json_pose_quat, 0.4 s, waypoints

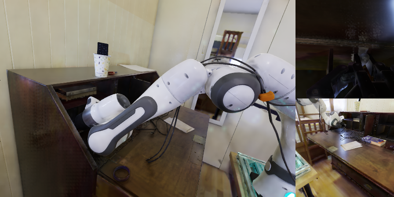R 871 180 15, 77 7 -63, -10 100 0, 18. Camera 366 587 421, 31 -90 -32, -91 -38 17
{"arm": {"position": [0.871, 0.180, 0.015], "rotation": [0.430, -0.046, 0.901, 0.019], "gripper": 0.018}}

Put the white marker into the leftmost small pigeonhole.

{"arm": {"position": [0.870, 0.179, 0.015], "rotation": [0.429, -0.046, 0.902, 0.019], "gripper": 0.029}}
